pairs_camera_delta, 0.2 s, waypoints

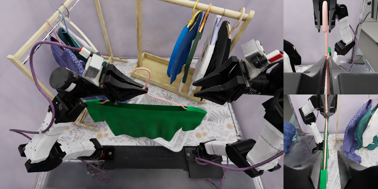R 155 -19 429, -100 -7 5, 8 -86 51, 31. L 2 -16 437, 95 -9 -31, -9 84 -53, 5. Camera 961, -1 -52 -85

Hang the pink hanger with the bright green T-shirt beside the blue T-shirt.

R: position x=-2 y=+0 z=+3 rotation rx=-1.2 ry=-0.1 rz=-1.0 | L: position x=+0 y=-5 z=+1 rotation rx=+1.0 ry=+0.2 rz=-1.4 grip=-5
